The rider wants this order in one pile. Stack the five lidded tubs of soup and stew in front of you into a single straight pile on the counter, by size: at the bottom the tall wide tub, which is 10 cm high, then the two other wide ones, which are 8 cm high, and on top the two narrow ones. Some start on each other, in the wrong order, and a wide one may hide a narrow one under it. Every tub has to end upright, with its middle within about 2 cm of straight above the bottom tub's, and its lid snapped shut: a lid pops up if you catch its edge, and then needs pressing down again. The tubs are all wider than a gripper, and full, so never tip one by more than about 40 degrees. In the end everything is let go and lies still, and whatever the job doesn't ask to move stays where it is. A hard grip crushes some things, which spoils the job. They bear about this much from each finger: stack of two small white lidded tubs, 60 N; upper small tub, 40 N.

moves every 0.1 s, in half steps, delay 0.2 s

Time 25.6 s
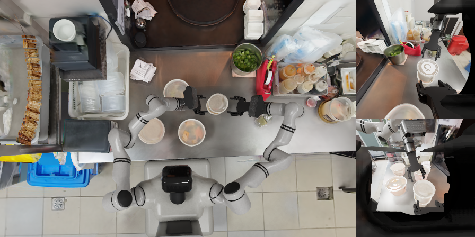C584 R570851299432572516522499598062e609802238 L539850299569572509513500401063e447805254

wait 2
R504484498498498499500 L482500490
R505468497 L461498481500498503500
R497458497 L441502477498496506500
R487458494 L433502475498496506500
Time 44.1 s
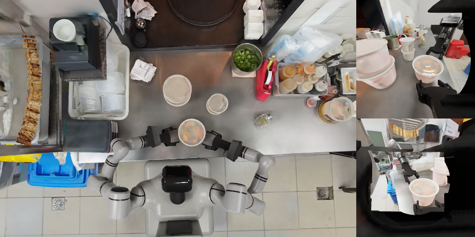C584 R542870259420550532538500593062e590835183 L504870261577562517522499402063e418836203

R482508509 L517508504
R485506508e503498497 L515506504
R489504507e507494495 L510504503
R492502504 L512502502
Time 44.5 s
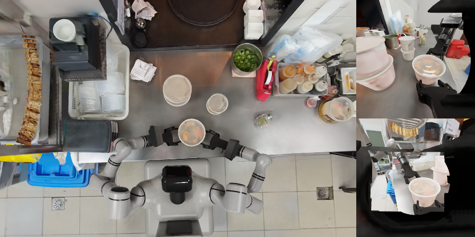C584 R539873260420550532538500593062e588836184 L507872262577562517522499403063e420837203

R490502502 L514502502
R486500504 L516500500
R490498502 L511498499e495496503
R493498502e504496495 L510496498e492496504
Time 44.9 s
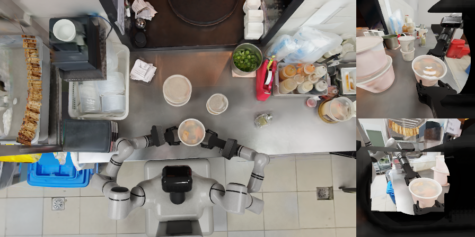C584 R537873261420551532538500593062e589836183 L509873263576562518522500403063e422838204

R493498499 L509494495
R494496498 L511494493
R494496498 L509494492
R494496498 L509494492
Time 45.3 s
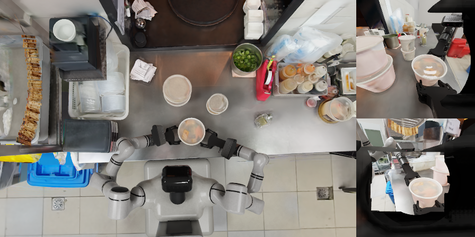C584 R537874261420551533538500592063e589836183 L509874263575563518523501403063e421837205

R494496498 L509494492
R494496498 L509494492
R494496498 L509494492
R494496498 L509494492
R494496498 L509494492
R494496498 L508494494
R494496498 L508494494
R494488498 L509486492
R494480498 L509478492
R494464500 L509460495
R494450500 L511446496
R494452500 L511450496
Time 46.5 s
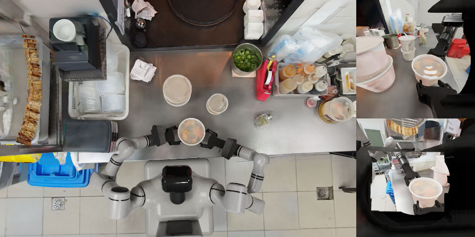C584 R537872261421551533538501592063e590835183 L509872263575563518523500403063e421837206

R496460499 L509458495
R494476498 L509474495
R493488499 L509486495
R493492499 L508492494
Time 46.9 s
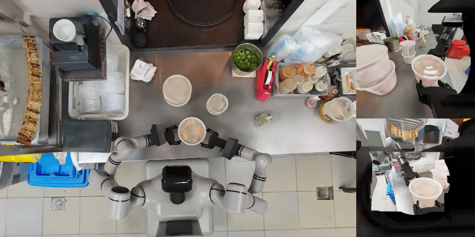C584 R537864261421551533539500592063e592834184 L509864263575563518523500403063e419835209

R493492499 L508492494
R493494499 L509490495
R494494498 L509490495
R494494498 L509492495
R493494499 L509492495
R493494499 L509492495
R494494498 L509492495
R494494498 L509492495
R494494498 L509492495
R493494499 L509492495
R493478502 L508476496
R492464504 L507462498
R492440509 L506438502
R491428511 L506426505501500496500
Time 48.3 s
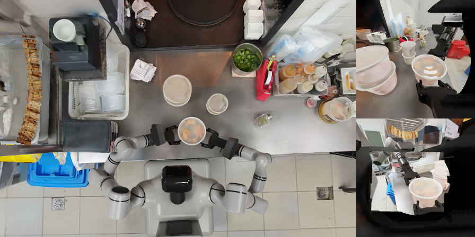C584 R536862261421551533539501592063e593834185 L509862263575563518523500403063e419834212

R489410517504494501500 L504408511
R486398520504492501500 L501396511503500497500
R485390527504492501500 L500390518504500498500
R484390528504490501500 L499392520503500500500
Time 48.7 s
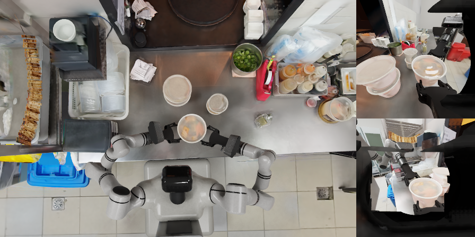C584 R536848264420551532538502592063e600830192 L508847266576562519525499403063e417829221

R479396540506490500500 L494398532503498500500
R475402552504490501500 L491406542503498500500
R472426558504490501500 L487430549501496498500
R470446561504490501500 L486450554503496497500
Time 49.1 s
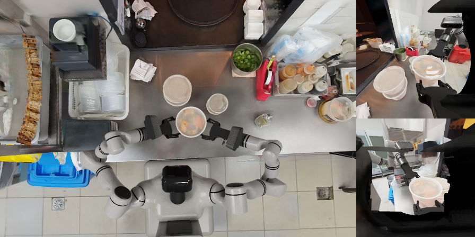C584 R533828272419551529535502594063e610821209 L506827272575563522528500404063e415816236

R472462552504492501500 L488466545e507478519
R472472558504492501500 L489474551503498497500
R470482564503492503500 L488484555501496498500
R467484567503494503500 L485486561
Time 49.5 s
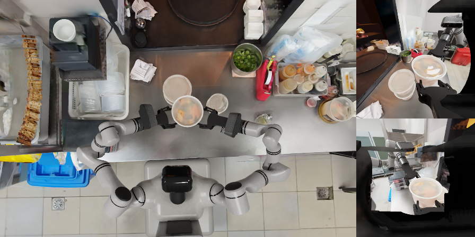C584 R529820284418551525530501595063e611813226 L501820283574563525532499405063e414808241

R467486567503494503500 L484490562504498498500
R466492568503494503500 L486494564503496497500
R468494560502494504500 L486496557
R469496555502496504500 L487498552503498497500
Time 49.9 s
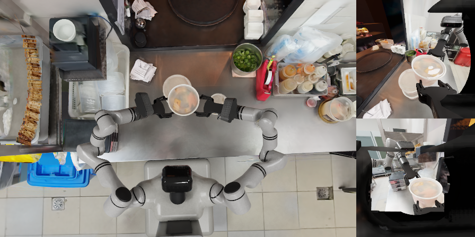C584 R525820297417552522526500597063e606808238 L497819295573563527535499406063e416805244

R469498555503496503500 L489500553504498498500
R474500546 L491502545
R478500536503496503500 L496502533503498497500
R481502526 L499504523
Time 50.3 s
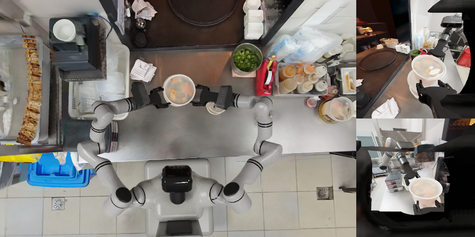C584 R521822308417551520524500597063e599805246 L493821306572563529537499407063e417803245

R483504520 L503506518
R487508512500498503500 L505508512
R489510509 L506512508504500498500
R489510504 L507512504
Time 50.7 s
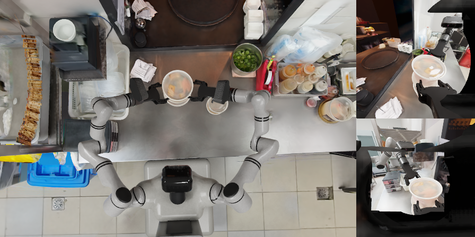C584 R519825313416551519523500597063e596804250 L491824311572563530539499408063e418803246

R489508501 L507512501
R492504501 L508506499
R493504499 L510504498
R503500500 L501500496
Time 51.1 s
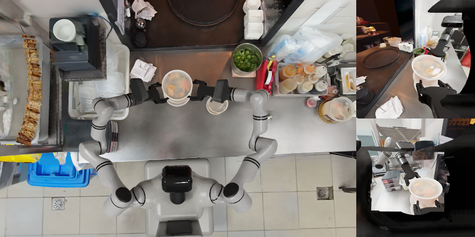C584 R519828314416551519522500597063e594805250 L491827312572563531540500408063e418806245

R513496497 L490496494
R523492498 L480494493
R530492502 L470494496
R522494505 L477498499
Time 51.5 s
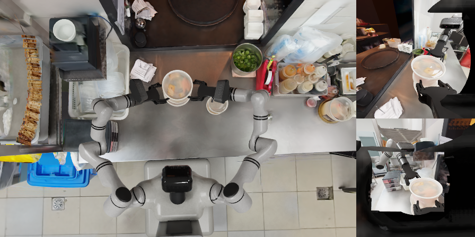C584 R520828314415550518521500598062e595805250 L490827311573561531539500408063e417806244

R522478502 L478482498
R526460501 L475464492
R520468504 L480472496
R510488503 L490492499
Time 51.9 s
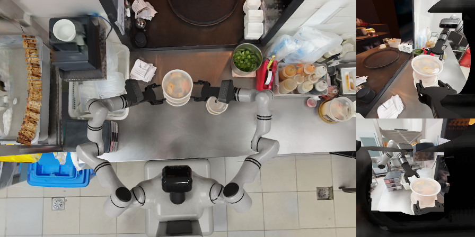C584 R524825313415550518521501598062e596803250 L486824310573561530538500408063e415805243

R505498504 L494502500
R505498504 L496502502
R505498504 L496502502
R505498504 L496502502
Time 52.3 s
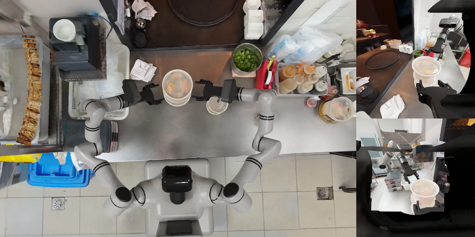C584 R525822313415550518521500598062e597801250 L485822309573561531538500408063e414803244

R503500503
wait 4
R514504496 L499504483
R526508491 L497508463
R543514484500500497500 L505518444
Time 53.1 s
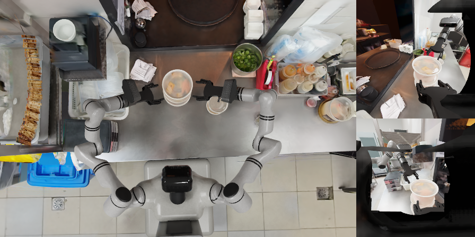C584 R526823314416550519522500598062e598801249 L484822309573561531539501408063e413804243

R551518480 L516524435498498499500
R543516484498502496500 L518522445
R543516484 L527522455
R547516482498502496500 L543522455500496500500
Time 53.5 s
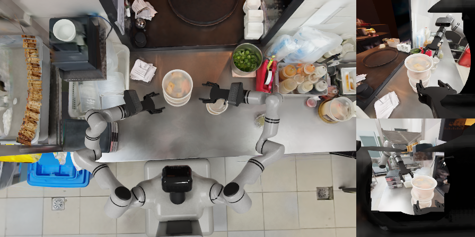C584 R534825311416551519522500598062e601802246 L486825298572562531540500408063e411810237

R551518480498504496500 L550522453
R548516480500502494500 L555520463
R548518480500502494500 L562520473500498500500
R545516483 L565518476501498498500
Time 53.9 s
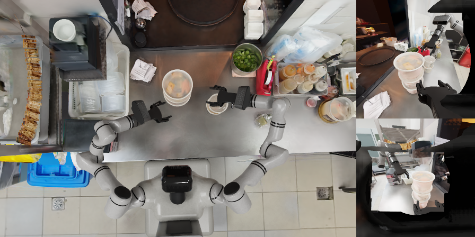C584 R543828307418554520524500597062e606802242 L494829289571562533541500409063e412816234

R544516482498502496500 L568514484501498498500
R543516484498504496500 L573516491
R543514484498504496500 L573512494501500498500
R543518484 L572512501
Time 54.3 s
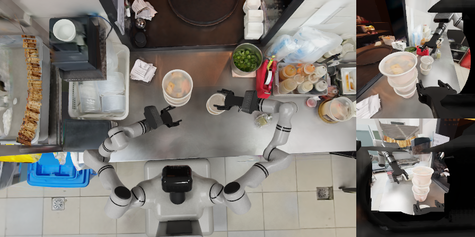C584 R552832304420557521526500597062e609802238 L507834285570563534544500410063e419820236

R540518484498502496500 L574514508501498498500e561518515
R537518484 L572514511e559516513
R536518486501502496500 L573514512
R534520487 L568514518501500498500
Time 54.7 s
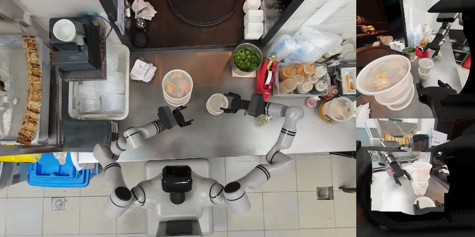C584 R560835301422559522528500596062e612802234 L520837287570562536545500411063e429822240

R529520488498502496500 L560512516
R521514491 L543506510
R514512493 L535504508500500497500e510486513
R511514496 L532506509e503484515
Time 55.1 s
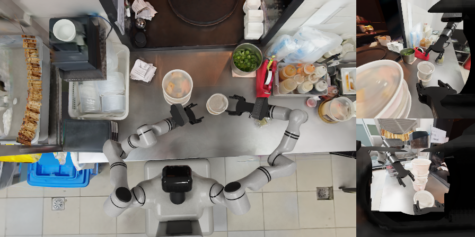C584 R566839299424561524529500596062e614802231 L532840290569562536546500411063e438822242

R509514495 L524504512
R505510494 L521502510
R504510495 L519502505
R504510495 L517502504
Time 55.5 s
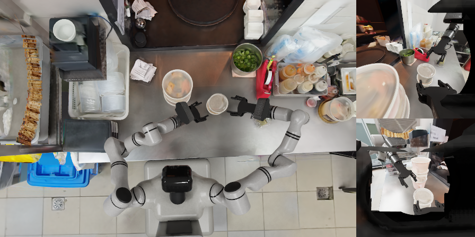C584 R569841298424561524530500595062e614802231 L537842293570562536546500411063e440820244

R502510494 L516502503e498484512
R502508494 L516502503e496482515
R501508496 L512500507
R500506497 L507500504
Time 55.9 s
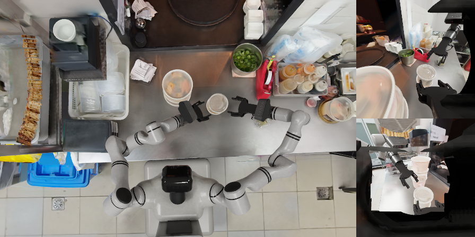C584 R570842298424561524530500595062e614803231 L541843294570562536546499411063e441819246

R500504497 L505500497
R497504497 L503500497
R497502497 L503500497
R497502497 L504498498
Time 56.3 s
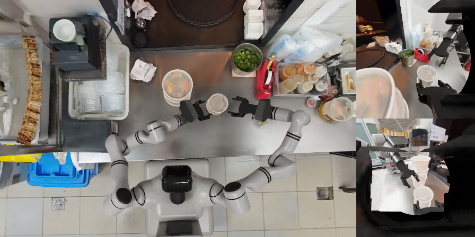C584 R570843298424561524530500595062e614803230 L541843295570562536546500411063e441818247

L504498498
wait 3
R500518500 L500518500
R500534500 L500536500
R497548500 L502550504
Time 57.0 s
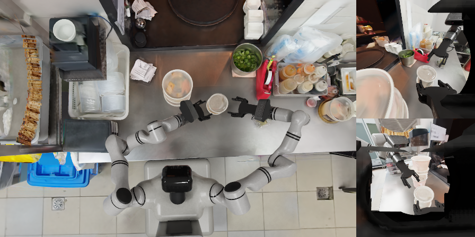C584 R570843297424561523529500596062e614803230 L542843294570561536546500411063e442818246

R493546502 L506546505
R493540502 L506540505e493504496
R495524503 L503524503e489492504
R491516505 L504512511
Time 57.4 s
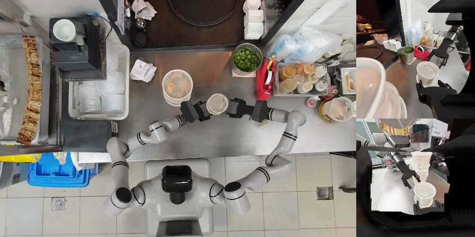C584 R569852297424561523529500596062e612807230 L543852294570562536546499411063e442822244

R486512507 L511508512
R485510506 L515510507
R488508505 L515508504
R492506504 L509506505e500484513
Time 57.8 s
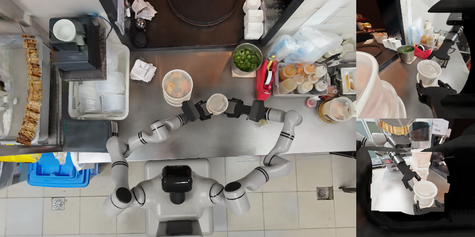C584 R567855298424561523529500596062e611809230 L545855296570562536547499412063e441821244

R490504502 L510502503e497478516
R487502503 L509496511
R487502503 L511498509
R493500502 L506500502
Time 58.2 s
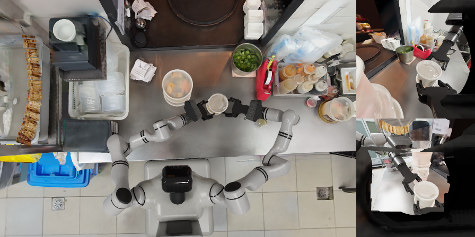C584 R565856299424561523529500596062e610810230 L547856297570561536546499411063e442819246

R496500502 L504498498
R496500499 L504498498
R496500499 L504498498
R496500499 L505498497
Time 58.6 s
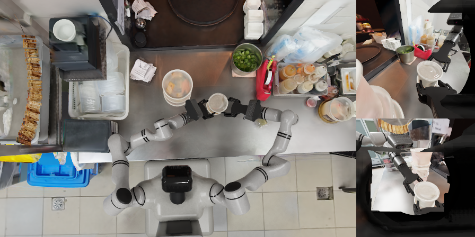C584 R564856299425561524530500595062e610811230 L548856298570562536546500411063e443818247

R496498499 L504498498
R496498499 L504498498
R496498499 L504498498
R496498499 L504498498
R496498499 L505498497
R496498499 L505498497
R496498499 L504498498
R496498499 L503498497
R497490500 L503490497
R497482500 L503482497
R497464500 L503464497
R499450502 L504448498
R500450503 L504450501
R499460502 L506460500
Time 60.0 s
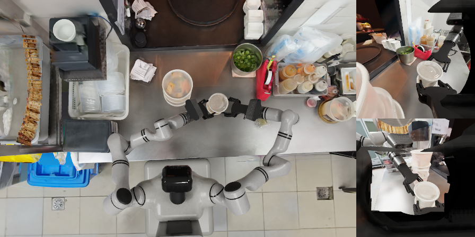C584 R564853299425561523530501595063e611809230 L547853297569562536546500411063e443816248

R499476502 L504476498
R499488502 L503488500e496486507
R497492500 L504494498e496490505
R499492502 L503492500
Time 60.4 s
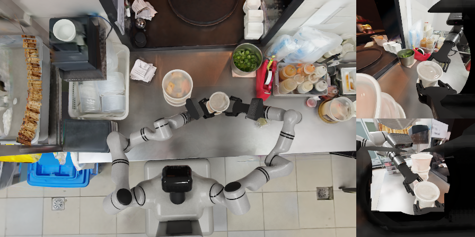C584 R564847299425562523530500595063e612807230 L548847298570562536546500411063e443813250

R499492502 L503494500
R499492502 L503494500
R499494502 L503496500
R497496500 L501496498
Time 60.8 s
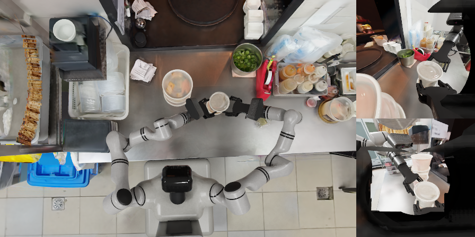C584 R564847299425561523530500596063e612807230 L548847298570562536546500411063e443812250

R497498500
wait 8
R494486500 L498486499
R490472499 L494472498
R486450501 L490450499
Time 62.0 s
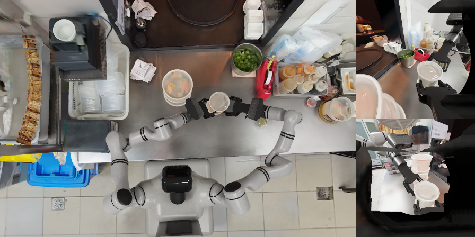C584 R564846299425561523530500596063e612806231 L547846298570562536546500411063e442811251

R480436502 L484436500
R473418504 L477418502
R471406504 L473408501
R466398506 L471400504
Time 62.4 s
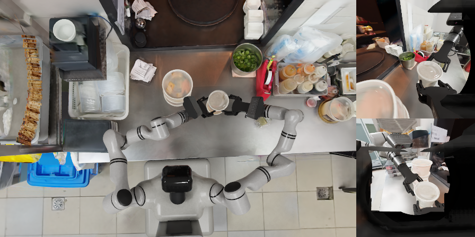C584 R561836299425561523530501595063e613803232 L544836298570562536546499411063e441806253

R464398506 L468400504
R457400508 L460402508e490444512
R450404513 L453404510e486446507
R441422518 L444424513
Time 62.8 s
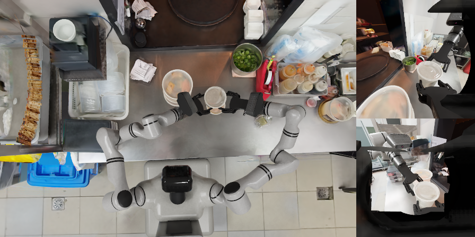C584 R554816300424561523530501595063e613794237 L538816298570562536546499411063e437794256

R434436520 L438438518
R428460523 L432462521
R426476526 L430480525
R434490523 L438494521
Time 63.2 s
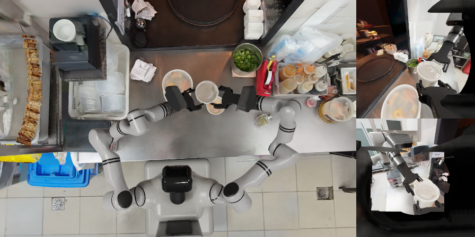C584 R543802303425562523530501595063e609786244 L526802302570562536546500411063e432786257

R434494526 L438500524
R430500527 L433504524
R437502523 L441506521
R444504521 L448508519
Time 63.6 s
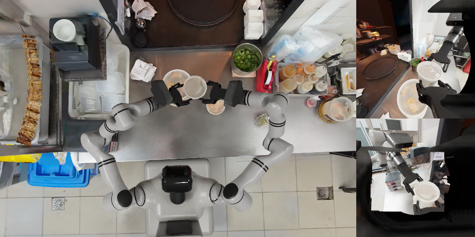C584 R530801308425562523530500595063e602784250 L513800306570561536546500411063e425786254

R442506522 L448512519
R449508517 L453514515
R460510513 L464514512
R470510511 L475514508
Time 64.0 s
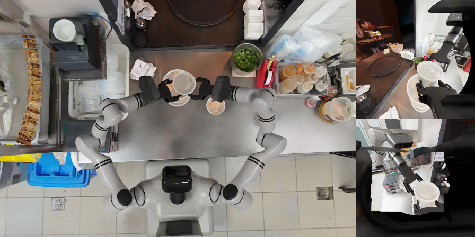C584 R519802312425562523530500595063e596784255 L503801310570561536546500411063e420787252

R475510508 L479514506
R482514506 L486518504
R486518504 L490522502
R490520502 L497524500
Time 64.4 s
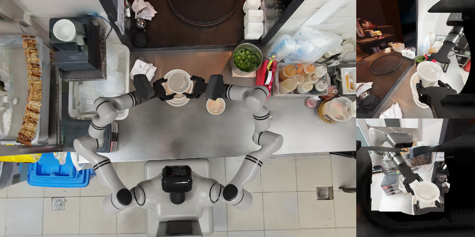C584 R514805313425562523530500596063e593786256 L498804312570561536546500411063e418789250

R494518500 L500522500
R496514502 L500518500
R496510502e493514502 L500514500
R503504503 L493508499
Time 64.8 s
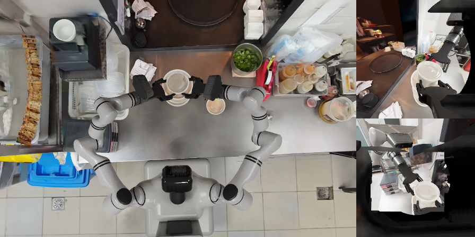C584 R513808314425562523530500596063e593788256 L497808312570562536547499411063e417792249

R509500502 L486502498
R519498503 L477500496
R530496504 L469498497
R525500508 L473506498
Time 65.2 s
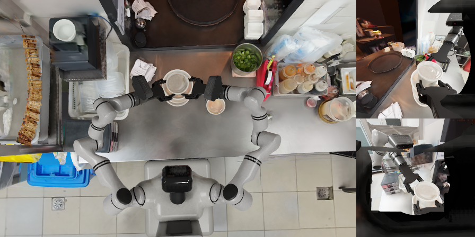C584 R514808313424561522528500596063e593790256 L496808312571560536546499411063e416792249

R525486505 L474490494
R530468502 L471472488
R525474505 L475478495
R513494506 L486498498
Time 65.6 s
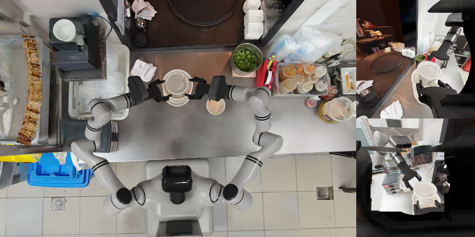C584 R517806312423561522528501596062e595788255 L493805311571560536545499411063e414791248

R508506506 L490510499
R508504506 L492510501
R509504508 L492508501
R509506508 L492508501
R506504505 L494506500
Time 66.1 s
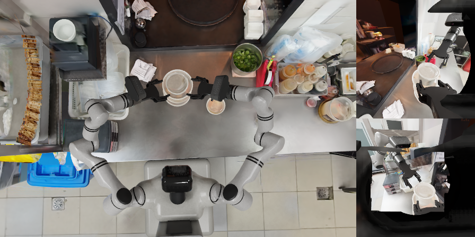C584 R519803312423560522528500596062e595786255 L491803310571560536546500411063e414789248

R503502503 L496504499
L497502500
Le506508502
hold
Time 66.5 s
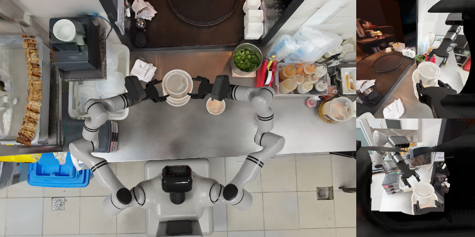C584 R520803313424561523529500596062e595786255 L491803310570561536546500411063e414789248

hold
hold
hold
hold
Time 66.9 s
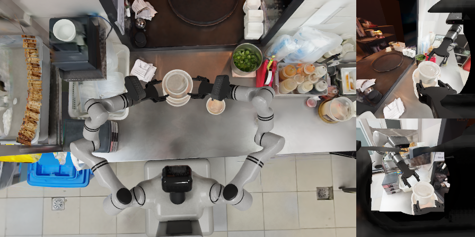C584 R520803313424561523529500596062e595786255 L490804310570562536546500411063e414790248

hold
hold
hold
R513514497500500497500 L497506479500498500500
